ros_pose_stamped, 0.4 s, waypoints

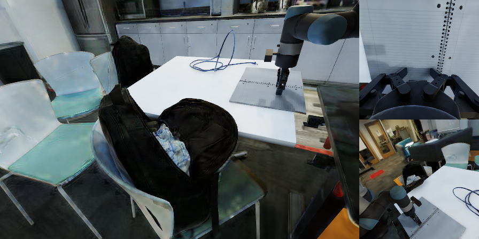R 327 -249 10, 0 0 -100, 3 -100 0, 70. Camera 381 532 369, 40 -71 -57, -89 -44 -8
pose: {position: {x: 0.3266, y: -0.2491, z: 0.0099}, orientation: {x: -1.000, y: -0.014, z: 0.002, w: 0.002}}
gripper: {position: 0.0700}

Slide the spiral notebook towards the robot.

pose: {position: {x: 0.3214, y: -0.2510, z: 0.0279}, orientation: {x: -1.000, y: -0.018, z: 0.000, w: 0.001}}
gripper: {position: 0.0560}
